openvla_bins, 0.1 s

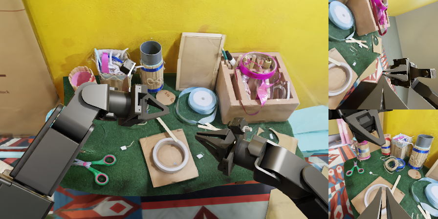R 84 63 654, -84 -30 46, 52 -70 49, 6. L -1 2 639, 89 12 44, 46 -26 -85, 0. Camera 738, 6 -54 -84

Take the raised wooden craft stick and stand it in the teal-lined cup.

126 125 133 120 136 128 64 127 127 127 128 128 128 0
